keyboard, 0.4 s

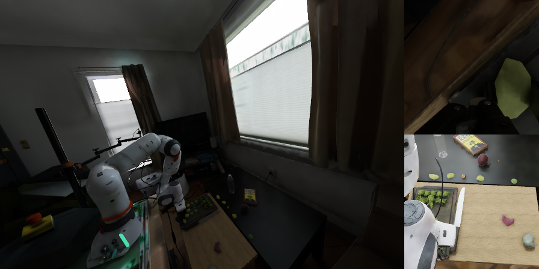R -306 833 724, -3 100 1, 34 0 94, 29. Camera 885, -4 22 97, 98 18 0

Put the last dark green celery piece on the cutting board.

> d2 r5 s2 e11 x29
